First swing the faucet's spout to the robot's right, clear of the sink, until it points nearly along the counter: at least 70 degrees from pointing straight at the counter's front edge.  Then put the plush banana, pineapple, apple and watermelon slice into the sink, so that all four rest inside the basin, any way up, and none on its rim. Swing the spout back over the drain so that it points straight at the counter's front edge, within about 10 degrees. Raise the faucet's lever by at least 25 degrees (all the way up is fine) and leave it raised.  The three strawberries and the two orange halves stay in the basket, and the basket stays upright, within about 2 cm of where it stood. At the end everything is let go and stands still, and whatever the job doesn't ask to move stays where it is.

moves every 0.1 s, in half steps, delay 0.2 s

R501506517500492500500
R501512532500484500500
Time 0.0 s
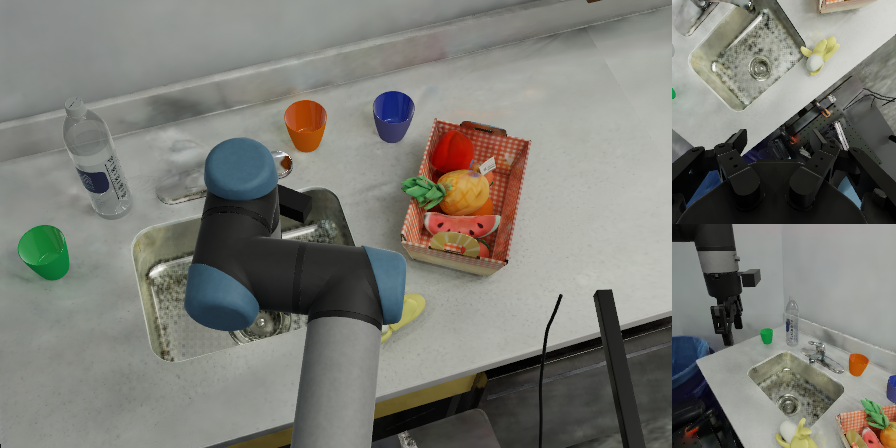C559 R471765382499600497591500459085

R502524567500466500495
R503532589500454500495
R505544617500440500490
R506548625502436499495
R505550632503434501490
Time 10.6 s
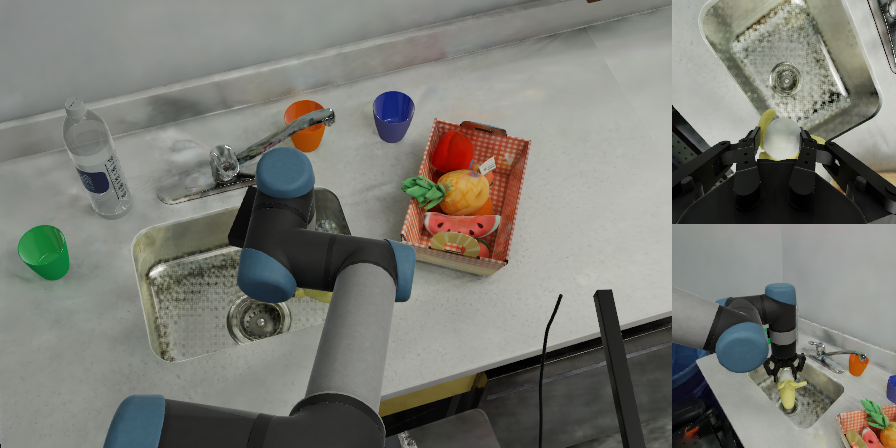C559 R476811415500600500535500594048

R360528559500584500490
R367542556500586500490
R373554553500588500490
R400588541500564500490
R420614532500538500490
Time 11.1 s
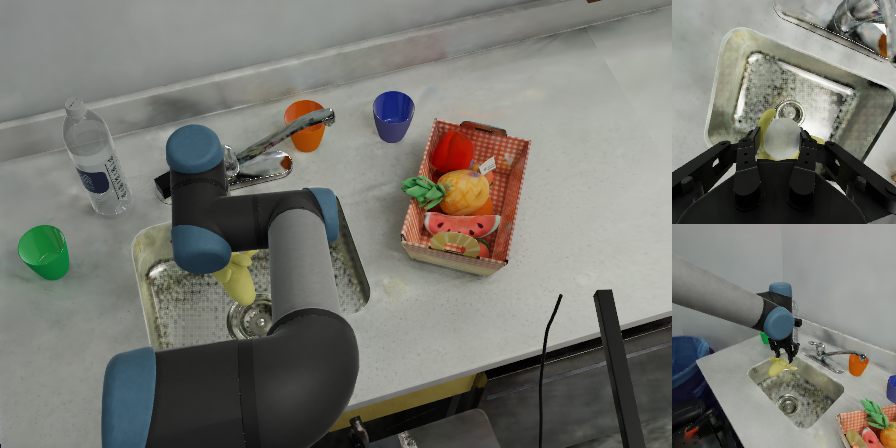C559 R446818428500600500586500551047

R459640516500512500490
R480648509
R497644499
R499634498
R498602496
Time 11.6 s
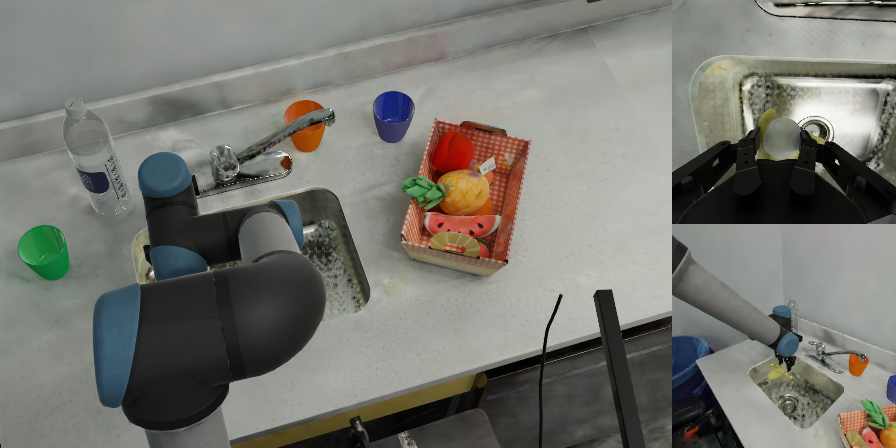C559 R433845434500600500596500529047

R498578496
R498552496
R498546496
R499526498500500500529
R499514498500500500529
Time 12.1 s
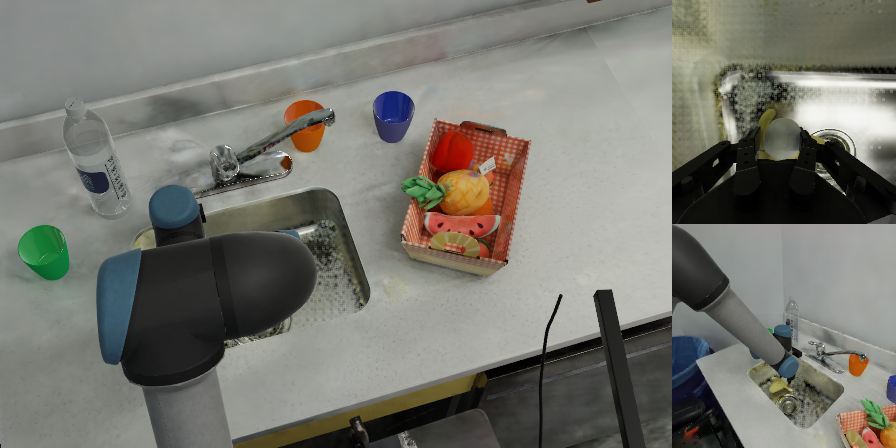C559 R433865434500600500596500529047

R499502498500500500529
R499502498500500500522
R499502498500500500511
hold
hold
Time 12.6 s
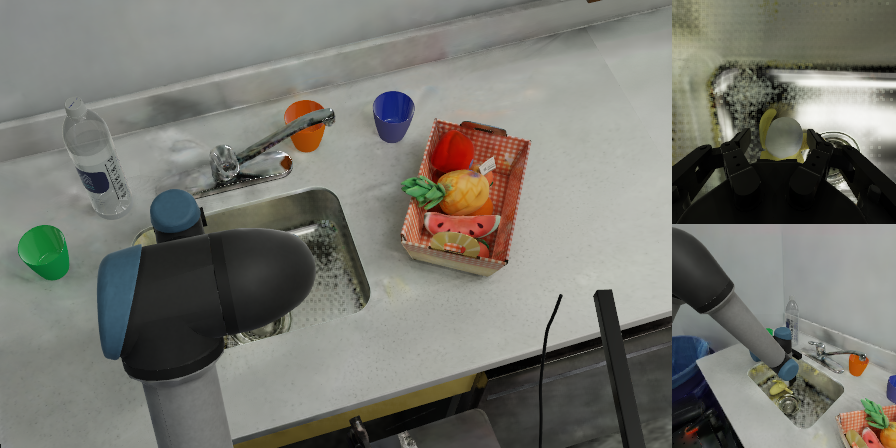C559 R433867434500600500596500529076

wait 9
R500480500
R500460500
R500416500
R500386500
R503354503
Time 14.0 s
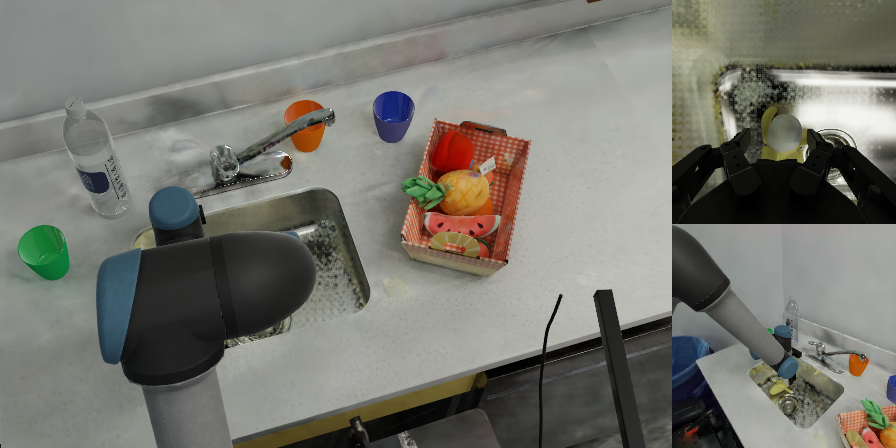C559 R433863433500600500596500529076

R507346506
R527344516502504499500
R548350522504510500500
R576362531504516500500
R591372536506520499500
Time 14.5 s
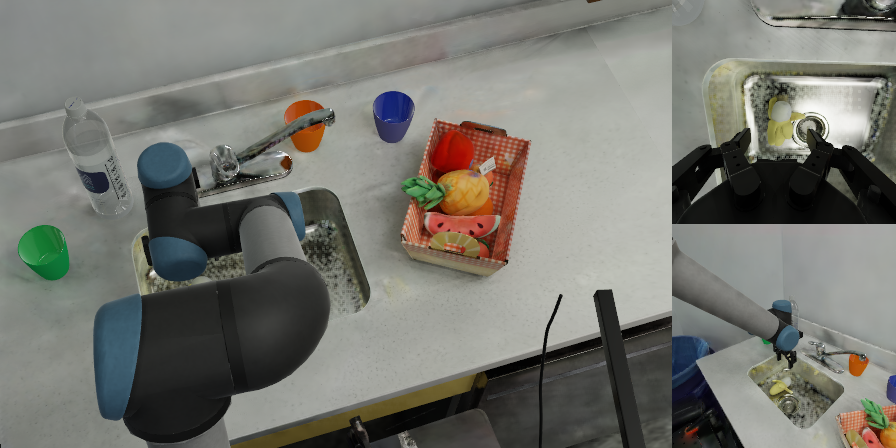C559 R435833434500600500596500528076

R602378541506520499500
R604380541506520499500
R609386543507522501500
R614392543507522501500
R626412546507522501500
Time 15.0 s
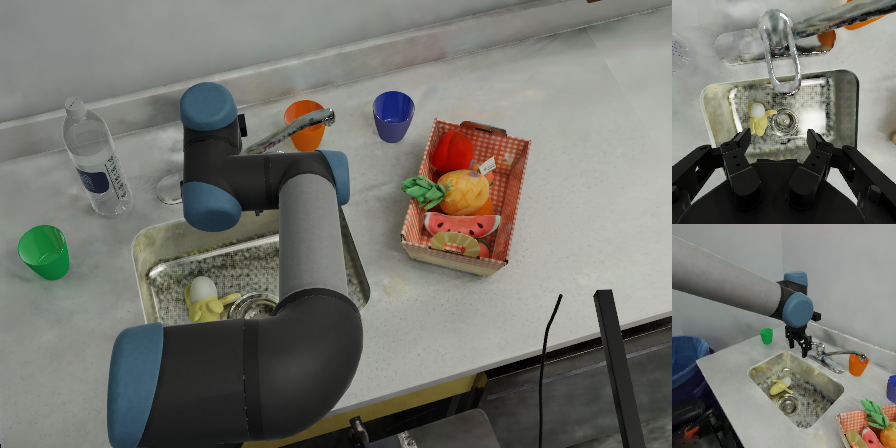C559 R456806442501600503599499514076

R633428547506522499500
R641456550506522499500
R644472551506522499500
R649492553504520500500
R649502553504522500500
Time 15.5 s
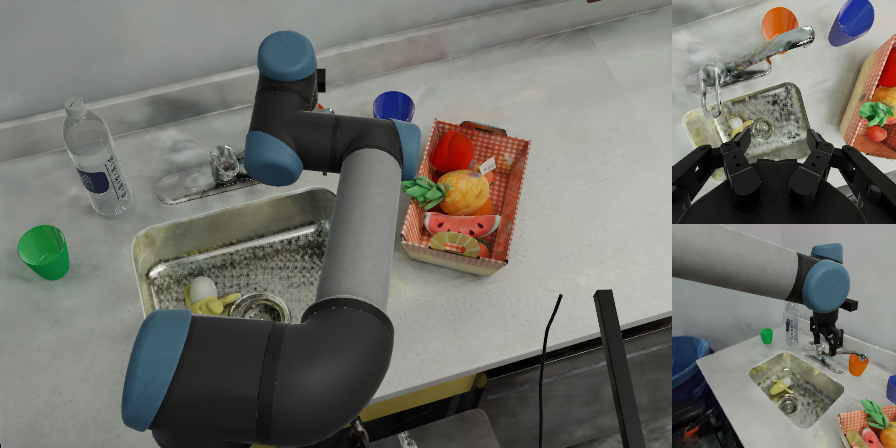C559 R485791452502600507600499496076

R649506553504520500500
R647508552504520500500
R647506554506520499500
R647508554506522499500
R639506549506520499500
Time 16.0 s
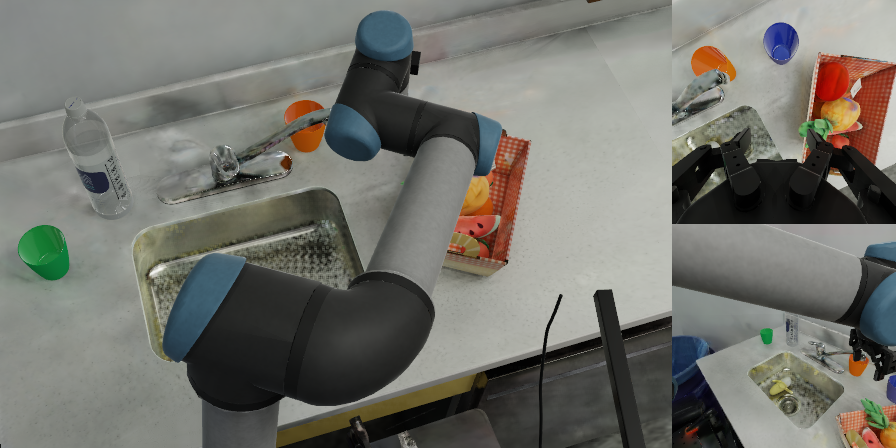C559 R518792464503599510598499480076

R630506544504518500500
R596504533503512501500
R571502525503510501500
R534500511
R518498505
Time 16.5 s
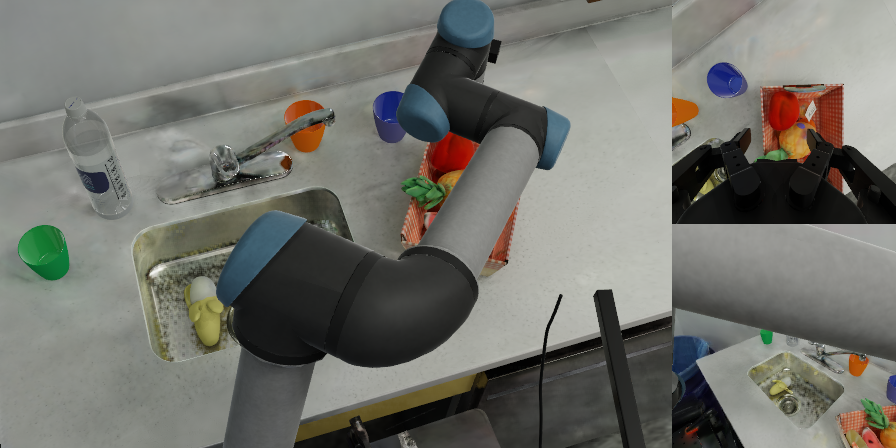C559 R545794474504599513594500467076

R504496500
R504496500
hold
hold
hold
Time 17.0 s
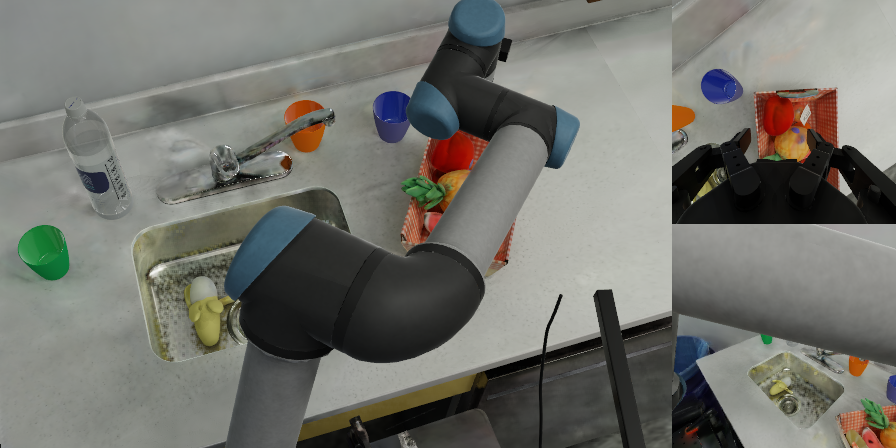C559 R548794475504599513594500466076

hold
R501516502
R502532504500498500500
R502560505
R503576507500496500500
R502574505
R502560505
R502546504
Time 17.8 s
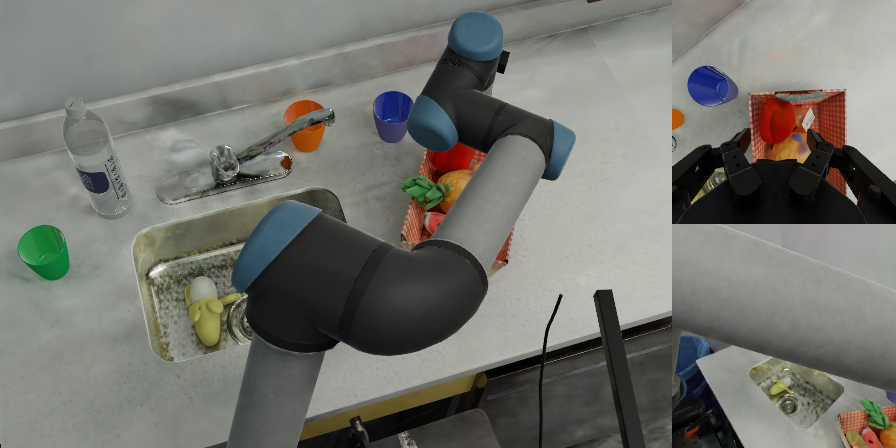C559 R549804476504599514594500467076

R501546502
R504544500
R508544499
R511540500
R511538500
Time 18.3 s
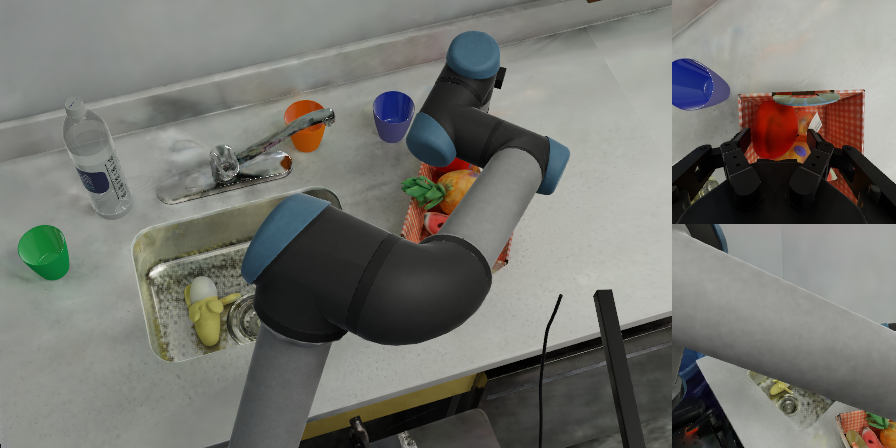C559 R550814477504599514595500467076

R506526499498500501460
R501516497498500501460
R497506497498500501460
R497506499500500500460
R499504498499500498460
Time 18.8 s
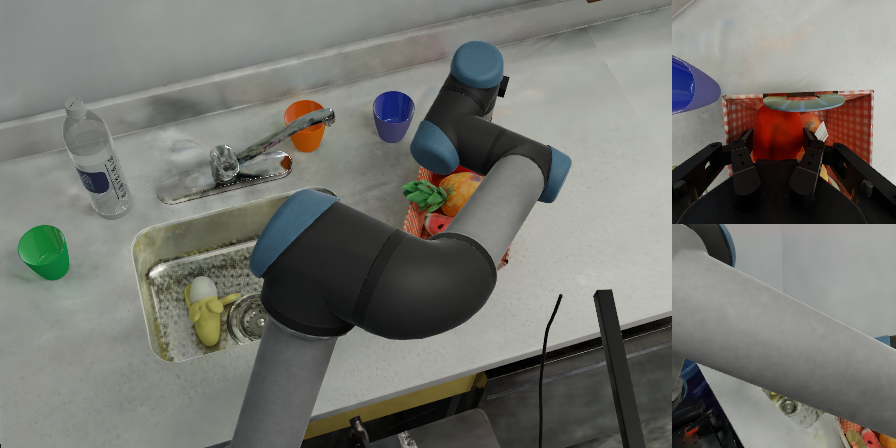C559 R551819477504599513594500467058

R499504498499500498460
R497502499500500500460
hold
hold
hold
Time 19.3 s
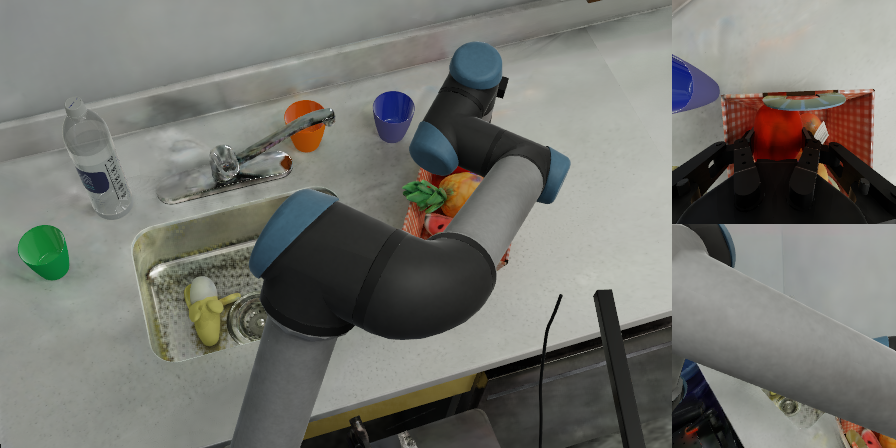C559 R551819477505599513594500467055

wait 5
R499482498
R498462495
R498422490
R497394488
R496370486
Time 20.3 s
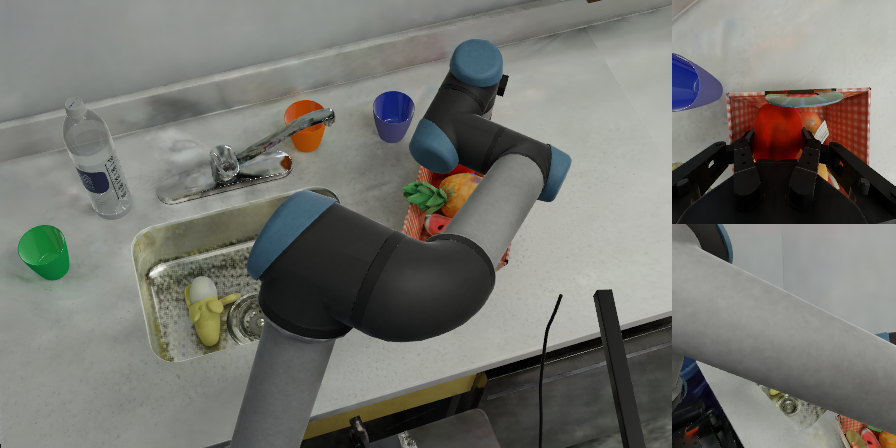C559 R551816476504599513594500467055

R498366486
R482370475500496500490
R467378467499494498490
R425420446497484499490
R395456433497476499490
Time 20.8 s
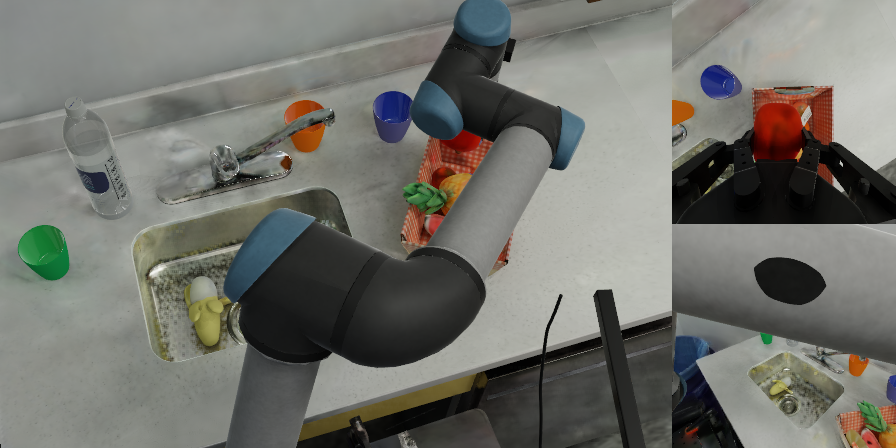C559 R548790472504599512595500468055

R372488422496470500490
R373494424496470500490
R376514425495470498490
R380528425496468500490
R388556428496468500490
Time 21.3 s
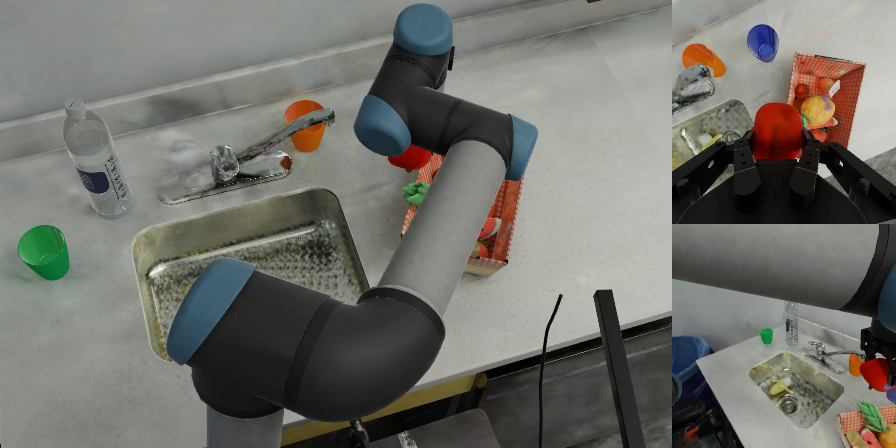C559 R523784456502600509599499487055

R397572433494468501490
R408592438495470498490
R416600441495472498490
R423610447496472500490
R428614452494470501490
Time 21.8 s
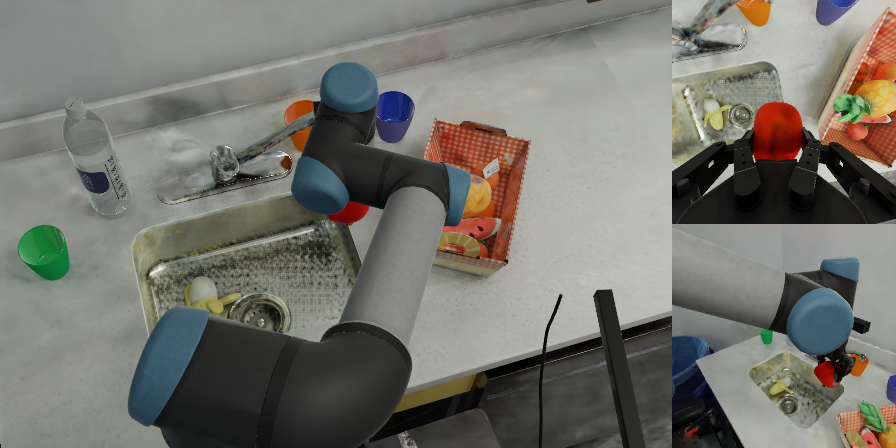C559 R499800440500600503599499511055

R443626462496476500490
R455634470497484499490
R476644485500494500490
R488646492
R497638499
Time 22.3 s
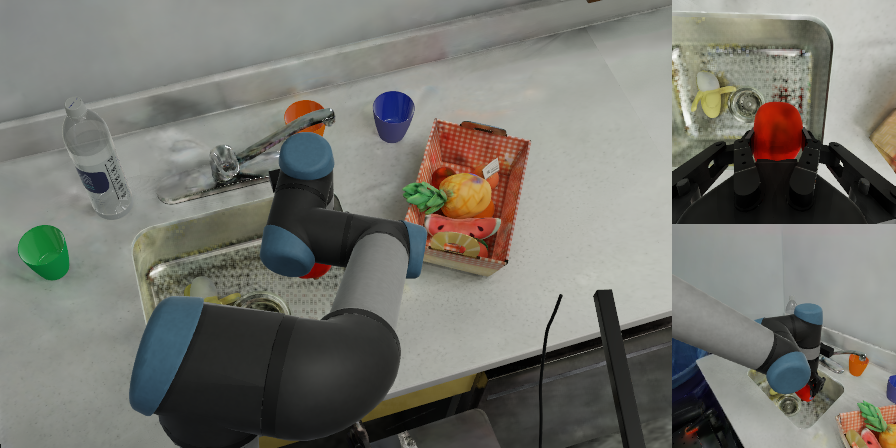C559 R486829430500600500596500528055

R497628499
R498596501
R500572500
R501546502
R501540502
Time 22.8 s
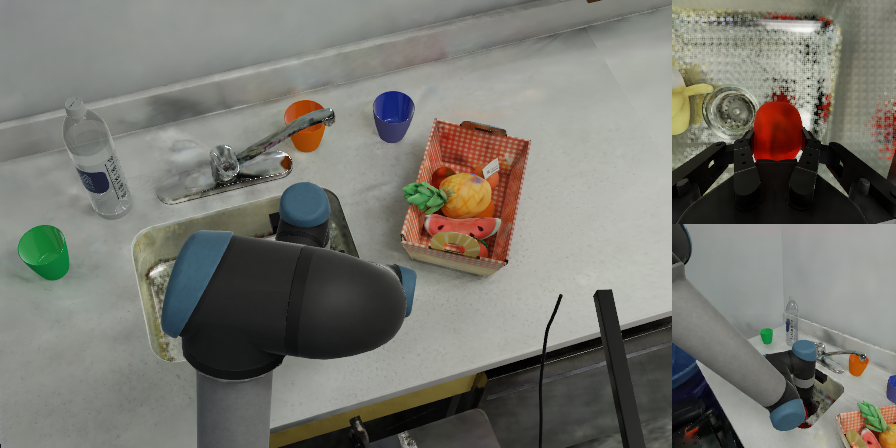C559 R485857430500600500596500529055

R501524502500500500530
R501510502500500500530
R501500502500500500530
R501500502500500500524
R501500502500500500513
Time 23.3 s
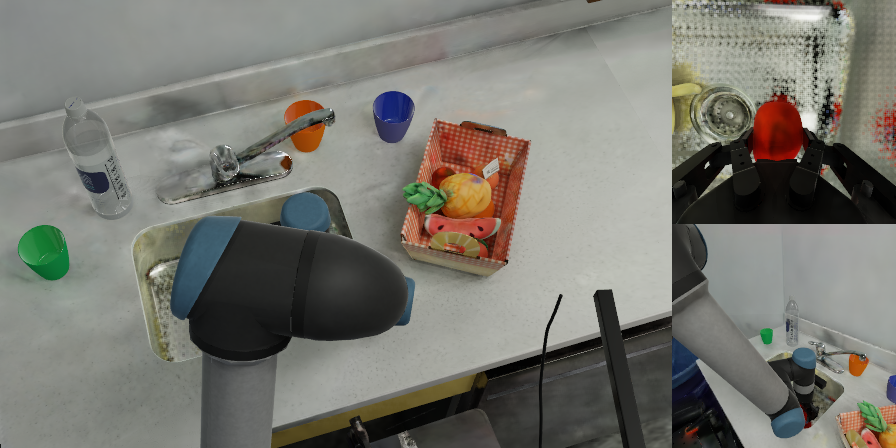C559 R485863430500600500596500529067

hold
hold
hold
hold
hold
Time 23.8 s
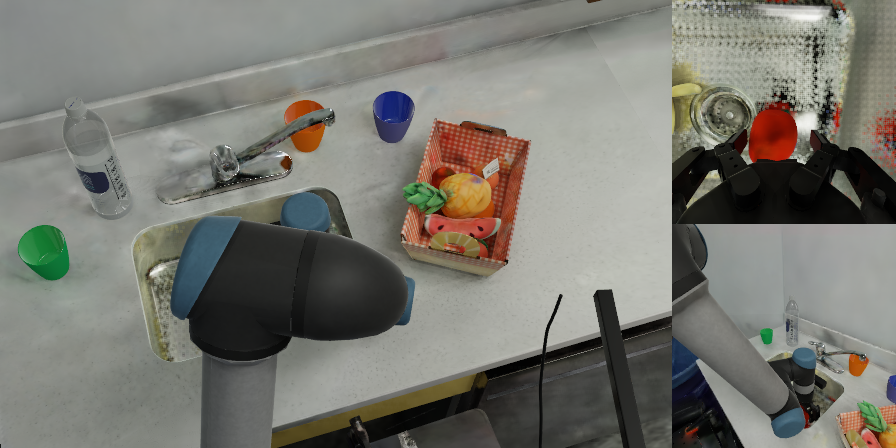C559 R485863430500600500596500529085

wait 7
R500480500
R500462500
R501422502
R501394502
R504364505
R507354506
R521350512502482499500
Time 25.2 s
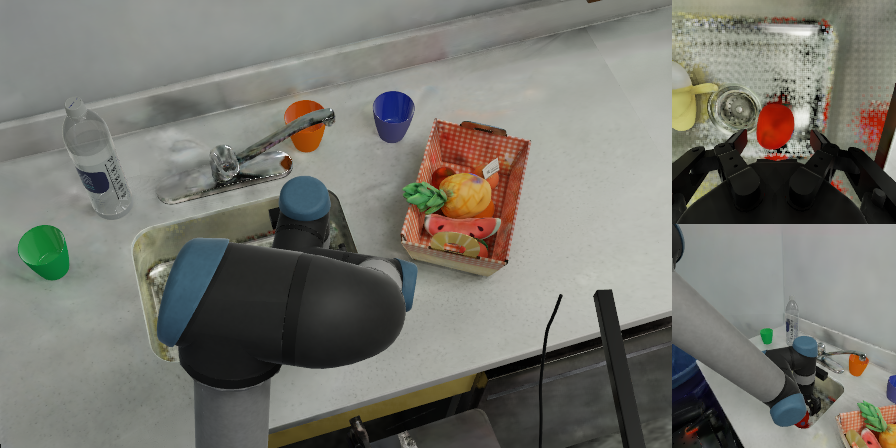C559 R485849430500600499596500529085

R532352516502464499500
R549356522502446499500
R555360525503442501500
R571368531503436501500
R579376534500434500500
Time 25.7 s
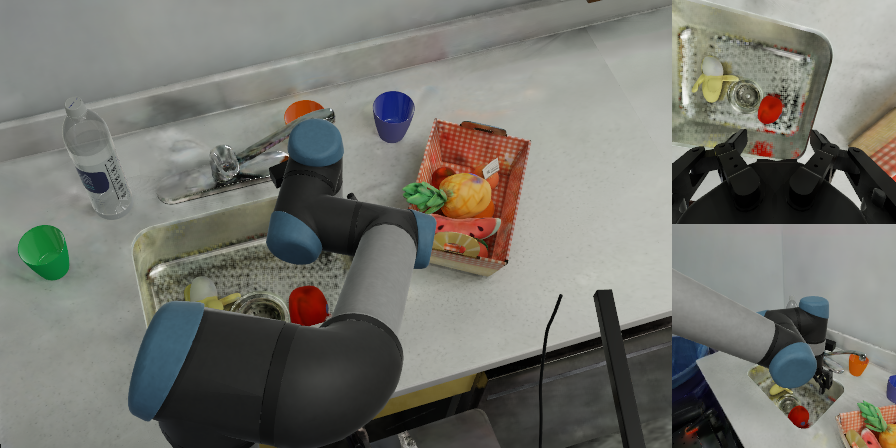C559 R491817433500600499586500550085

R600400542500430500500
R614422547502428499500
R630460553502428499500
R633482556502432499500
R636506557500436500500
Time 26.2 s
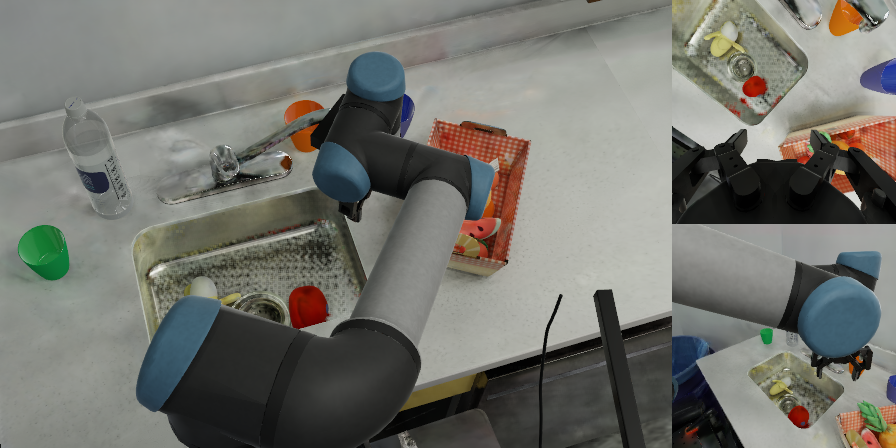C559 R512794442500600500547500588085

R636512557500438500500
R624516551500444500500
R614514547500448500500
R584510534500462500500
R560508525500472500500
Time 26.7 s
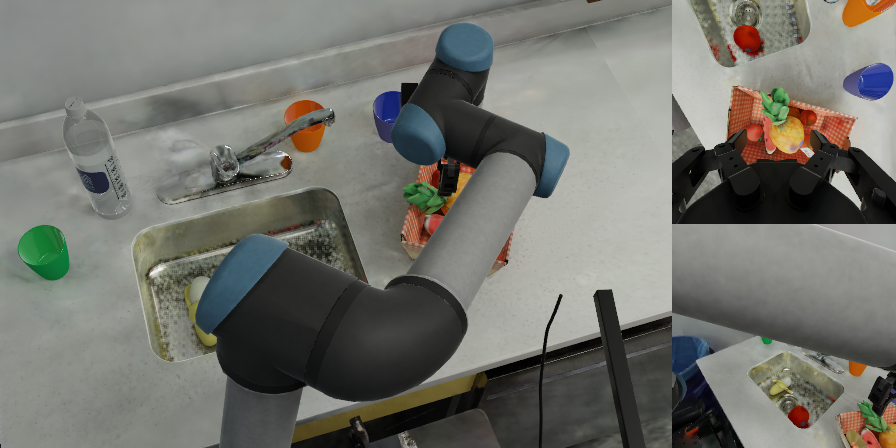C559 R542795454500600500500500600085

R526504510500488500500
R511502504
hold
hold
R499520498
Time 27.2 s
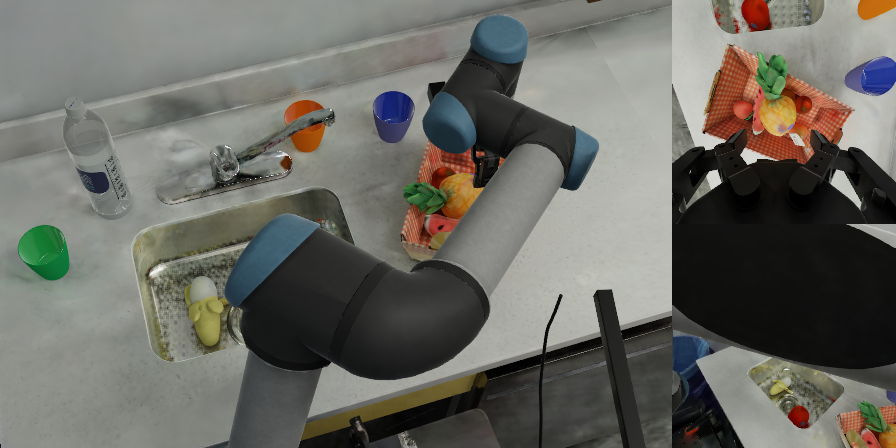C559 R552797458500600500484500599085

R499542498
R498570496
R498582496
R500574496
R501560497
R501548497
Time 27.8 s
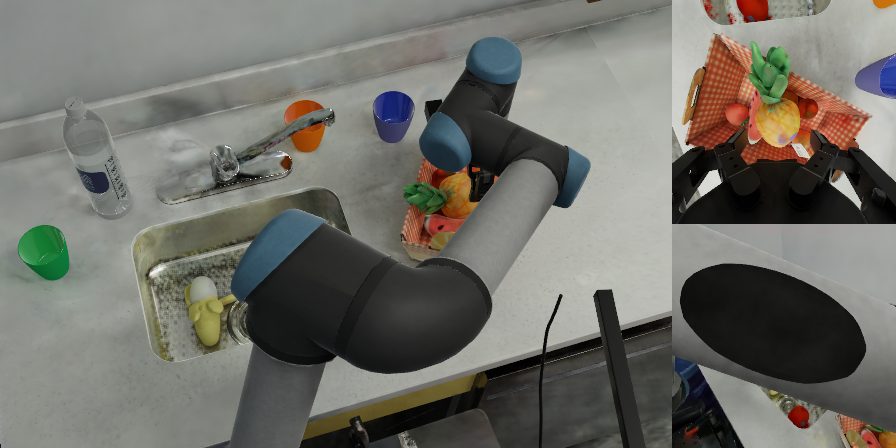C559 R552809458500600500484500599085

R499548498
R499544498
R500542500
R499528498500502500460
R499514498500502500460
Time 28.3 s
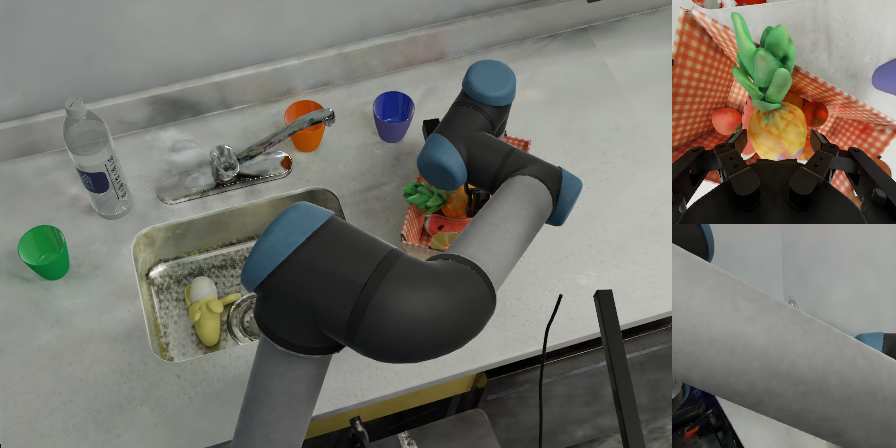C559 R552819458500600500484500599085

R499504498500502500460
R500502500500500500460
R500502500500500500460
R500502500500500500460
R500500500500500500460
